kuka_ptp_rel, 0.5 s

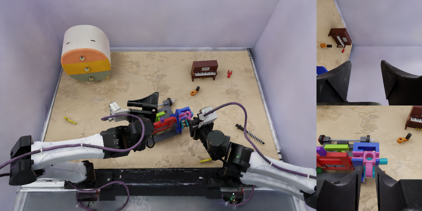R joints 64 34 19 0 42 10, 205 -133 186, 91 36 -20, 37 -93 0, 23. L joints -74 67 49 -1 -68 -103, 232 24 302, 99 -9 -14, 13 -10 99, 52. Camera -162 13 966, 49 -1 -87, -1 -100 0

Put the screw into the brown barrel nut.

R: PTP_REL {A1 -20.80, A2 5.65, A3 15.46, A4 -32.61, A5 -13.29, A6 -14.49}
R: GRIP(32.1)
L: GRIP(52.9)
